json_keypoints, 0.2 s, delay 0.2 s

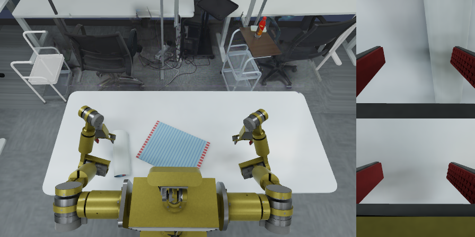R 411 -418 103, 0 -1 -100, -3 -100 1, 83. L 404 429 104, -2 -1 -100, 0 -100 1, 83. Camera -111 -1 1320, 49 -1 -87, 1 -100 2
{"right": {"points": [411.4, -417.1, 223.0, 412.8, -366.8, 102.5, 409.4, -469.7, 103.5]}, "left": {"points": [406.4, 431.1, 224.2, 404.3, 378.0, 104.9, 404.3, 481.0, 103.5]}}

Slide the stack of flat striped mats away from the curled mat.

{"right": {"points": [410.3, -348.4, 206.7, 418.3, -300.2, 85.6, 404.0, -402.2, 87.9]}, "left": {"points": [407.8, 432.4, 225.4, 406.3, 379.2, 106.1, 406.2, 482.2, 104.7]}}
